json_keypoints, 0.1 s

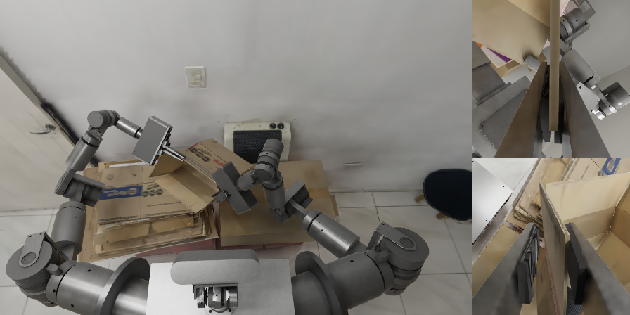R 295 20 443, 11 49 -87, 74 54 40, 18. L 439 153 494, -45 -86 -25, 61 -50 62, 2. Camera -105 -32 1431, 50 -2 -87, -3 -100 0
{"right": {"points": [281.3, -38.9, 546.9, 280.6, 9.3, 435.4, 308.7, 29.7, 450.4]}, "left": {"points": [493.5, 256.1, 523.8, 446.0, 147.9, 500.3, 432.8, 158.8, 486.9]}}

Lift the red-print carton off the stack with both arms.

{"right": {"points": [273.8, -64.0, 579.6, 274.0, -15.2, 468.4, 301.4, 4.4, 483.1]}, "left": {"points": [493.7, 256.1, 523.9, 445.6, 148.4, 499.8, 433.4, 158.4, 487.5]}}
